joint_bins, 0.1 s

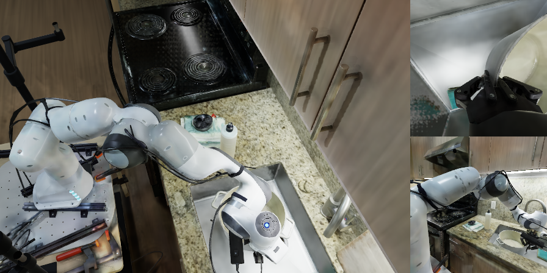R joints -25 60 -16 -75 30 131 -37, 595 -413 -67, 6 11 -99, 26 96 13, 7. Camera 312 -738 1149, 17 57 -80, 96 -28 0

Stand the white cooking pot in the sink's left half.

128 129 128 128 128 130 128 0
